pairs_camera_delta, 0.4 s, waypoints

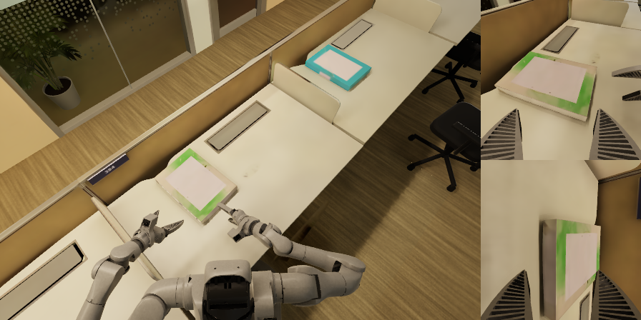R -81 266 1391, -60 -14 79, -46 -75 -48, 108. L -328 267 1267, 28 -25 93, 93 30 -20, 119. Camera 1452, -1 -52 -86

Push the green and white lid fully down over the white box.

done
